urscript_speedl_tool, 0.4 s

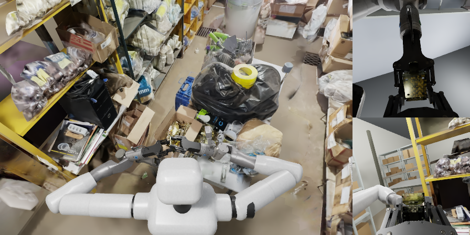R -31 849 433, -93 -36 3, -3 18 98, 39. L -43 877 427, 94 -33 9, -3 18 98, 40. Camera 1185, -1 83 56, 100 1 0

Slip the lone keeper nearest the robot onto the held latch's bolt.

speedl(in_tool([0.000, -0.001, -0.001, -0.01, -0.39, 0.00]), a=5) # right
rq_move(255) # right
speedl(in_tool([-0.004, 0.000, -0.006, 0.00, 0.27, 0.01]), a=5) # left
rq_move(255) # left
